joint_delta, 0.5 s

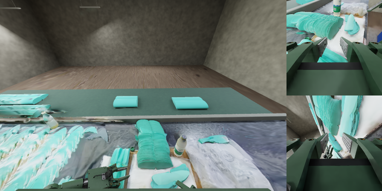R joints 37 -67 55 120 -10 -2 -78, 242 -189 124, 63 64 -44, -52 -7 -85, 41. L joints -55 -72 138 -139 -5 51 24, 317 107 97, 35 -74 -58, -90 -43 0, 38. Torso joints 252. Base. Camera 107 0 799, 83 0 -56, 0 -100 0

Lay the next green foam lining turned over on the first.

R498500500504500498500503 L500500500500500500500502 B500500500
